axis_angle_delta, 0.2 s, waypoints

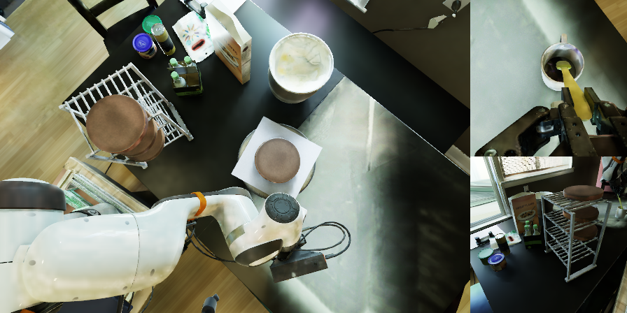R 309 -605 210, -35 -41 -84, -76 65 0, 20. Camera 430 -375 968, 7 9 -99, 54 -84 -4

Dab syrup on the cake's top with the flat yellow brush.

position: -0.1 -0.6 -1.2; rotation: 0.39 -0.62 -0.68 0.7; gripper: 0.0
